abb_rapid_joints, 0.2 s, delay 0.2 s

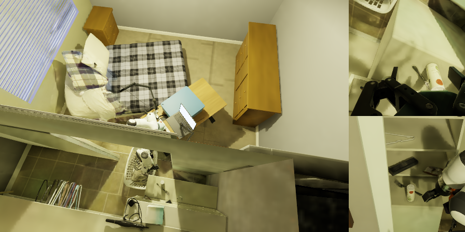R joints -19 57 121 -98 -61 91 21, 521 -310 928, 39 -12 -91, 29 96 0, 87. Camera 726 -186 2770, -29 21 -93, 58 81 0
MoveAbsJ [-18.8,57.2,121.2,-97.5,-60.6,91.2,21.3], vmax, fine, tool0;
g_MoveTo 87.0;

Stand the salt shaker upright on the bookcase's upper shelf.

MoveAbsJ [-30.2,77.1,118.4,-127.4,-88.2,128.2,31.7], vmax, fine, tool0;
